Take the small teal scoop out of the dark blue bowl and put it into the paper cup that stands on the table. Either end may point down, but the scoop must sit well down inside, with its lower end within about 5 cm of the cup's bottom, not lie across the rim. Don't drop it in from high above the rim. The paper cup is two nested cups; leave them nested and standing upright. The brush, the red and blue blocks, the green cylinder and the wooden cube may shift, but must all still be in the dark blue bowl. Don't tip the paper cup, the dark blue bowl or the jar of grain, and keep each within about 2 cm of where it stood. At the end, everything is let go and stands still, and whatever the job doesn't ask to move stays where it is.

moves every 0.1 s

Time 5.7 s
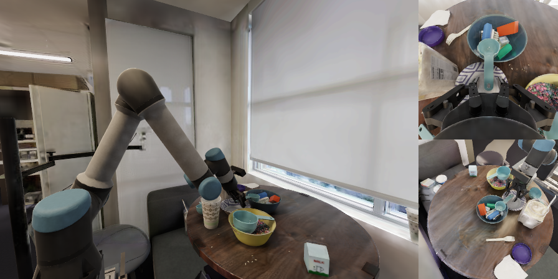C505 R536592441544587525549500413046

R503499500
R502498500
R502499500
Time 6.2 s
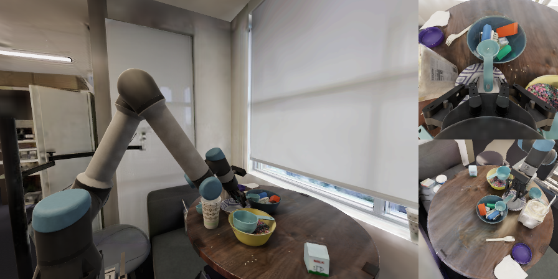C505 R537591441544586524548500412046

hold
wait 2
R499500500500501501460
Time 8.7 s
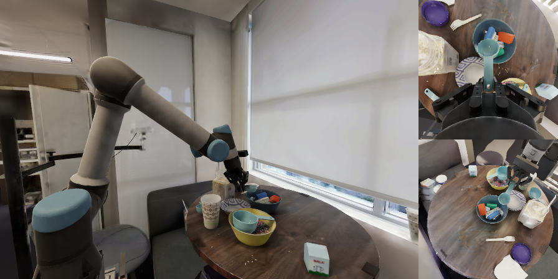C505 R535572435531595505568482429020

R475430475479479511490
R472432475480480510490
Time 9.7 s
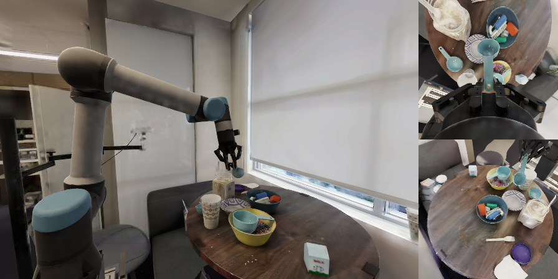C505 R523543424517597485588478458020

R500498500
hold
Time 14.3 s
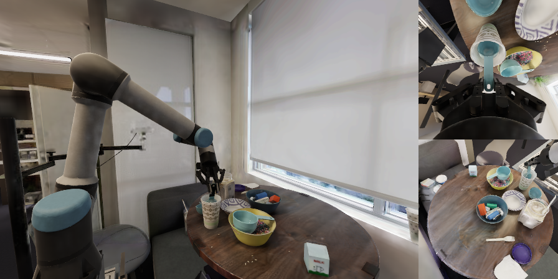C505 R503563409515573433597501523020

R500514500
R500513500
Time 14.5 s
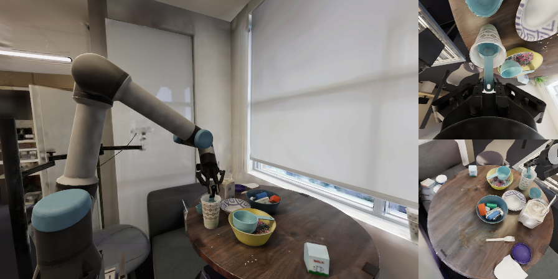C505 R503564409515573433597501523020

R500512500
R500511500
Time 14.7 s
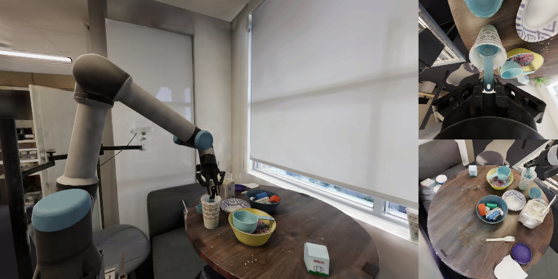C505 R503565409515573433597501523020

R500510500
R500510500
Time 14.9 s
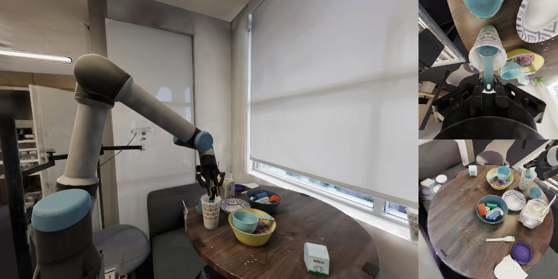C505 R503566409515573433597501523020

R500509499
R500509499
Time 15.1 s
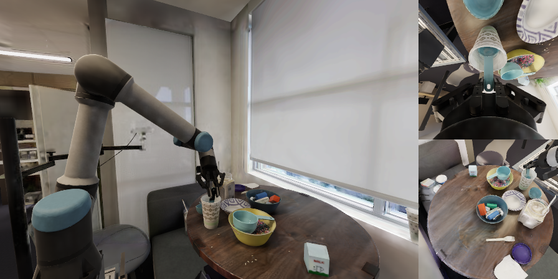C505 R503567409515573433597501523020

R500508499
R500508500
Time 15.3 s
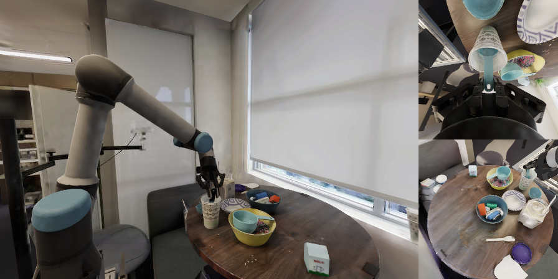C505 R503567408515573433597501523020

R500507500
R500507500
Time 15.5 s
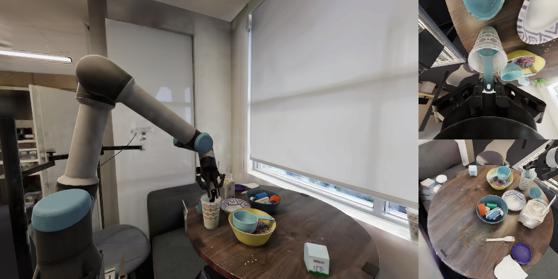C505 R503568409515573433597501523020

R500507500
R500507500
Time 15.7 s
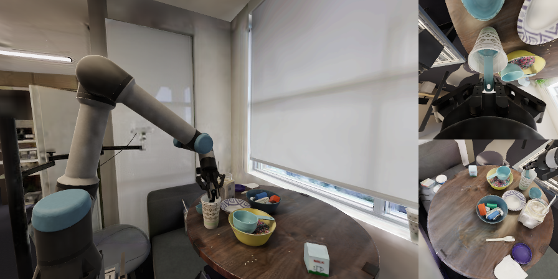C505 R503568409515573433597501523020

R500507499
R500507499
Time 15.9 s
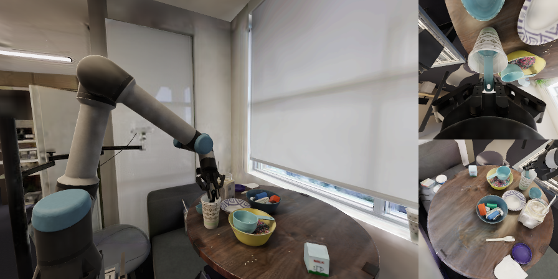C505 R503569409515573433597501523020

R500507499
R500507500
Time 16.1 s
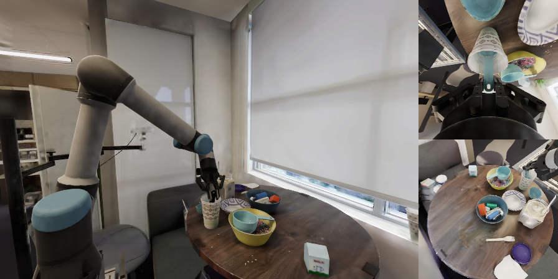C505 R503569408515573433597501523020

R500506500
R500505500
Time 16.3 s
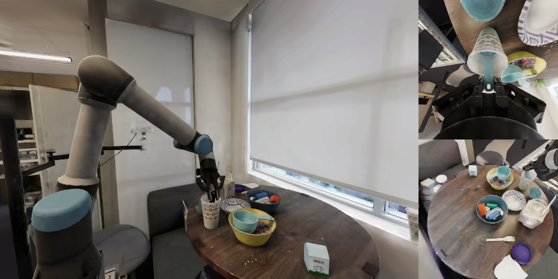C505 R503570409515573433597501523020

R500504500
R500504500
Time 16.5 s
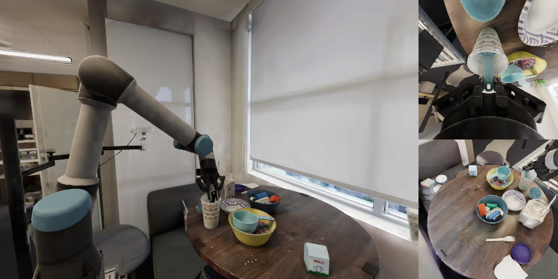C505 R503570409515573433597501523020

R500503500
R500502500
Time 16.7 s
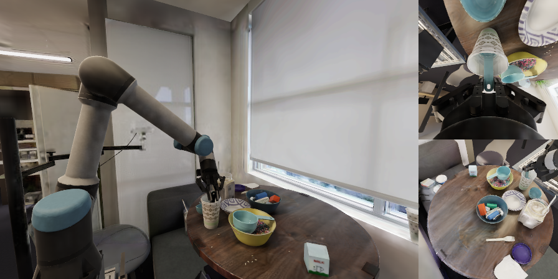C505 R503571409515573433597502523020

hold
hold
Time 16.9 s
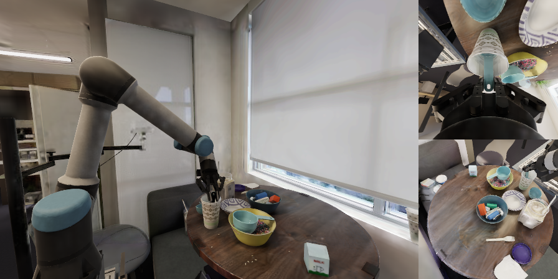C505 R503571409515573433597502523020

hold
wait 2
R500499500500500500528
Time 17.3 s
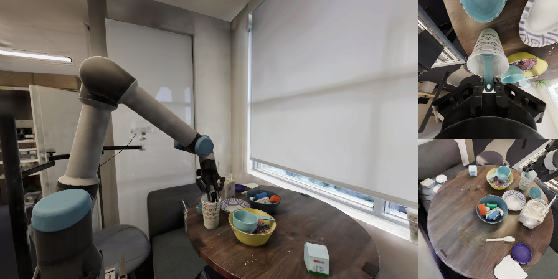C505 R503571409515573433597502523020

R500499500500500500528
R500499500500500500528
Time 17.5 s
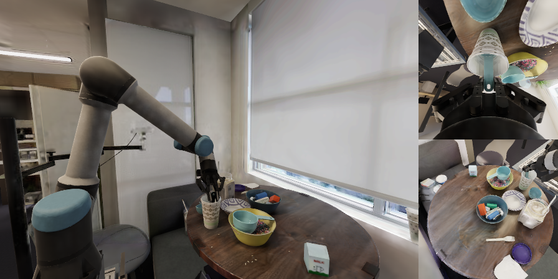C505 R503571408514573433597502523021

R501499500500500500528
R501493500500500500525
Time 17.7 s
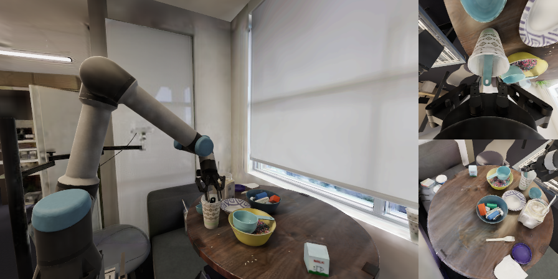C505 R503571408514573433597502523043

R500487501500500500510
R500481502
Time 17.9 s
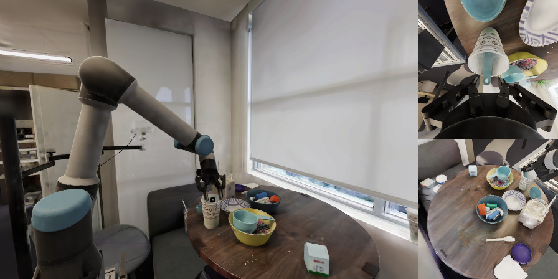C505 R503570408514573433597502523048

R500477503
R500475503
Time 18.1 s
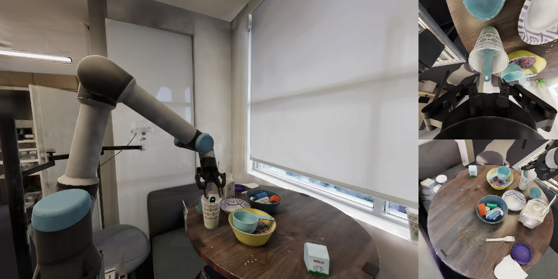C505 R503567409514573433597502523048

R499474504
R499474504
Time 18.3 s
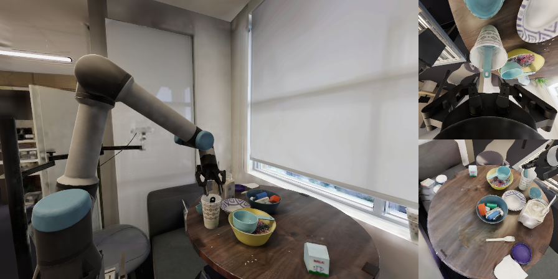C505 R503564409514573433597503523048

R499474504
R499478503
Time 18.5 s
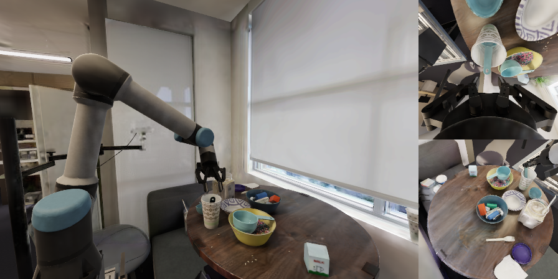C505 R503562409514573433597503523048

R499484503
R499490502
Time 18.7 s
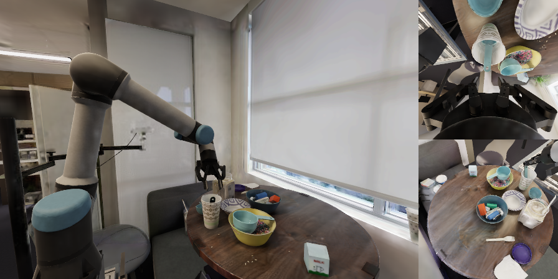C505 R503560409514573433597503523048

R499494502
R500496502
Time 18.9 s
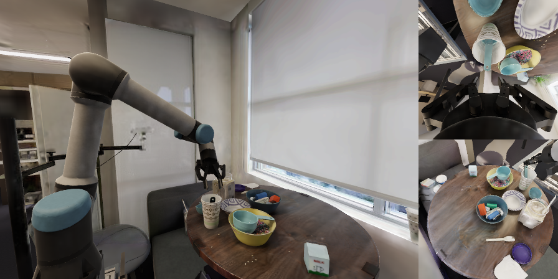C505 R503559409514573433597503523048

R500497501
R500498501
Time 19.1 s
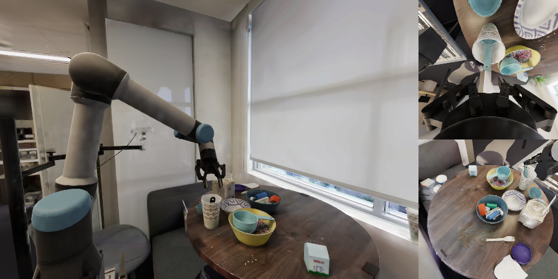C505 R503559410514573433597502523048

hold
hold
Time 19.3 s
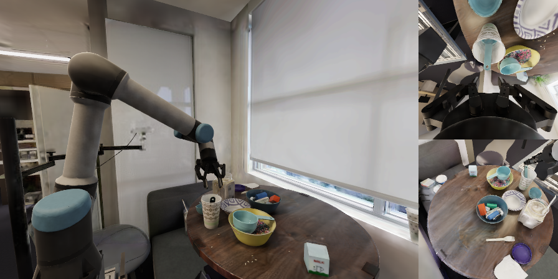C505 R503558410514573433597502523048

hold
hold
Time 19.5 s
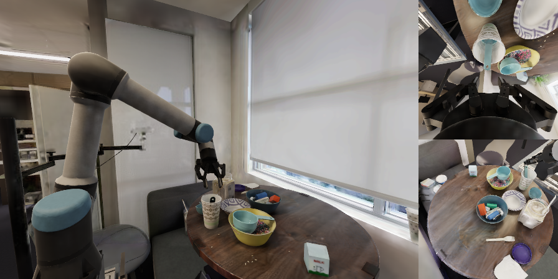C505 R503558410514573433597502523048

hold
hold
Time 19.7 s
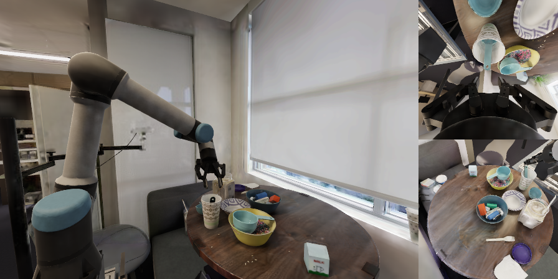C505 R503558410514573433597502523048

hold
hold
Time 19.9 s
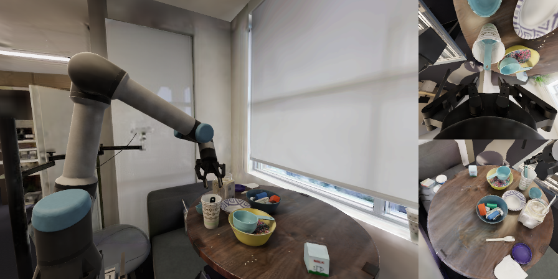C505 R503558410514573433597502523048

hold
hold
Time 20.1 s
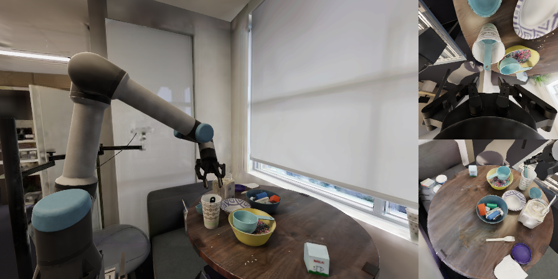C505 R503558410515573433597502523048

hold
hold
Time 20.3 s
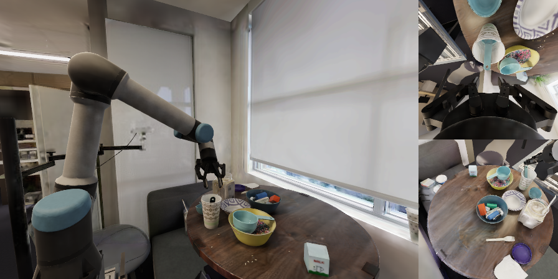C505 R503558410515573433597502523048

done
